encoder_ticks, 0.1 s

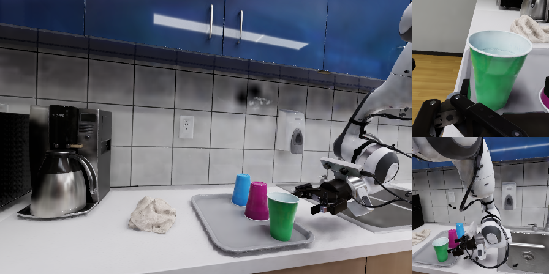R joints -46 34 15 -124 50 97 18, 435 -10 96, 0 97 -24, 100 1 7, 88. Camera -61 439 311, 96 -28 -4, -27 -96 5
1523,2434,2216,642,2620,3147,2249,88

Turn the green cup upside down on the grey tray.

1527,2450,2209,645,2622,3152,2274,88
